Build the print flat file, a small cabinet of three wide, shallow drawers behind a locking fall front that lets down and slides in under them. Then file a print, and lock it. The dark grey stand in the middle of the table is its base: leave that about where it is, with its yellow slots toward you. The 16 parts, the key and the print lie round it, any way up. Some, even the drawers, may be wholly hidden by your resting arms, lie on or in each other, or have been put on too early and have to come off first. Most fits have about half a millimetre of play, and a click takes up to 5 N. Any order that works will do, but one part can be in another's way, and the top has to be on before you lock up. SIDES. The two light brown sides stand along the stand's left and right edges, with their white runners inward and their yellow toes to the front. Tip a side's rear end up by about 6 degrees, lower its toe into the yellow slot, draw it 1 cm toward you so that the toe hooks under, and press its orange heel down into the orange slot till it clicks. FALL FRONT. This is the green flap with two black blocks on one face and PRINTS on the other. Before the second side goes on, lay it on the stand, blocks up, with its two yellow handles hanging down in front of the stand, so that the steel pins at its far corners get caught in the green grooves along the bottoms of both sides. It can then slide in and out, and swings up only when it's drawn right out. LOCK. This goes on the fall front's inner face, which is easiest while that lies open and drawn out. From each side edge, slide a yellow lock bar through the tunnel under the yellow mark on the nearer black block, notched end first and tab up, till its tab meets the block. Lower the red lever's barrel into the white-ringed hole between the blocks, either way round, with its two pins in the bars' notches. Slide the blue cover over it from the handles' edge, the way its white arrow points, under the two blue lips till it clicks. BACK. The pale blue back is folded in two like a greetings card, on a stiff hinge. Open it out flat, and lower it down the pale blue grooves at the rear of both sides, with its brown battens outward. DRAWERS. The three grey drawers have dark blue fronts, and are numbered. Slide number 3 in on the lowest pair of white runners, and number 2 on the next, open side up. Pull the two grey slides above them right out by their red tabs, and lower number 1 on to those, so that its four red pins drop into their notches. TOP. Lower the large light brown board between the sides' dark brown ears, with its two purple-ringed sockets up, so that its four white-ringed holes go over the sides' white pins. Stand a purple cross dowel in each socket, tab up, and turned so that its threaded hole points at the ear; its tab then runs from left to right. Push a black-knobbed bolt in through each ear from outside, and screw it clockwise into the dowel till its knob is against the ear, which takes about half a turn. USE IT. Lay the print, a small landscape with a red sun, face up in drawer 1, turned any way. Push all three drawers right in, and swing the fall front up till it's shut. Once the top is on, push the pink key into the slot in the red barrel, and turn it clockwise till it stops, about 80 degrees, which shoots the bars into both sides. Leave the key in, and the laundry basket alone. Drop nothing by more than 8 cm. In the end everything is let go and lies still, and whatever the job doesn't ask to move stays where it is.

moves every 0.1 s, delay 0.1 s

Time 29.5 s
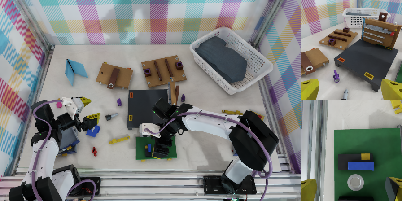C560 R500727326453586479497522597076 L443694356577522559561498421069

R498500504503501501500
R498498502
R499497501
R500497500
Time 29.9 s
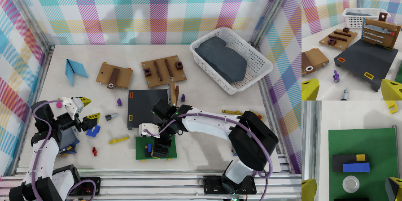C560 R500728327453586481498520598076 L443694356577522559561498421069

R501498500
R500498500
R500498499
R500498500
R500498500
R500498499
R501498499
R500498499
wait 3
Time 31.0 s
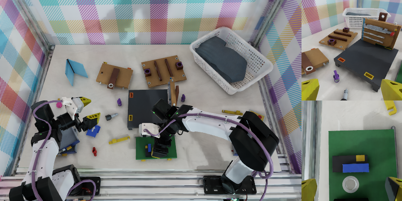C560 R500727327452586482497519598076 L443694356577522559561498421069

hold
R495507497
R491512495
R488516494500499501500
R487518496
R490517499
R492517500
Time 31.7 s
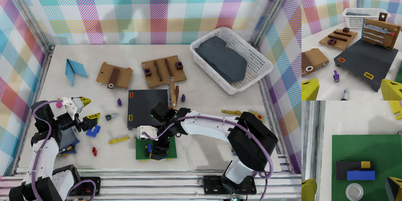C560 R497729325451585481495519598076 L443694356577522559561498421069

R493517500
R493518499
R493519498
R493519499
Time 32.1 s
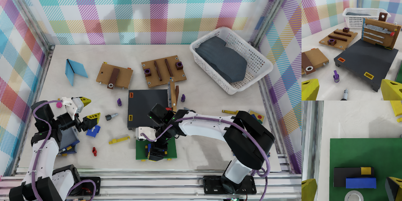C560 R495731325450585481495519598076 L443694356577522559561498421069

R493518499
R495516500
R497514501
R498513501
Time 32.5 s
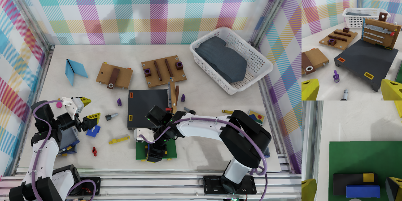C560 R494733324450584481495519598076 L443694356577522559561498421069

R499513501
R499513501
R500513501
R500511500
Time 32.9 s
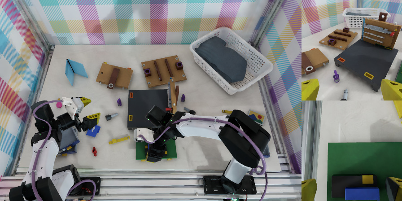C560 R494734324451585481496520598076 L443694356577522559561498421069

R500506501
R499502501
hold
hold
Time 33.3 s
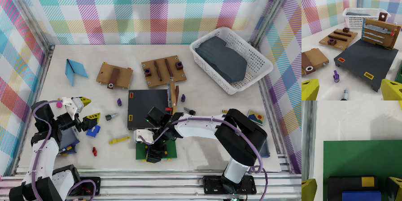C560 R494736325451585481496519598076 L443694356577522559561498421069

hold
hold
R500500500500500500460
R500499500500500500460
